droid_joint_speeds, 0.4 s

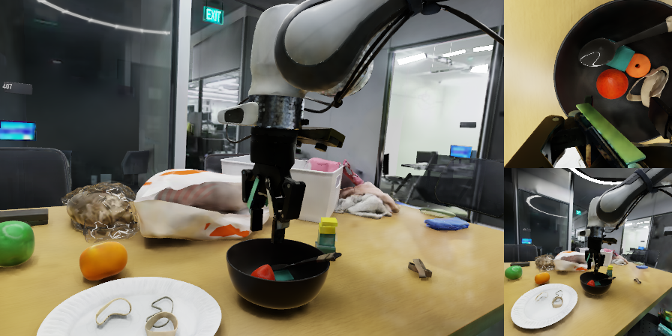R joints 14 -24 -5 -150 -4 128 -61, 393 59 109, 1 0 -100, -95 31 0, 55. Camera 97 478 279, 62 -77 -13, -77 -63 6

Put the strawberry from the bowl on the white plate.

[-0.01, 0.14, 0.01, -0.09, 0.00, 0.23, 0.00, 0.36]
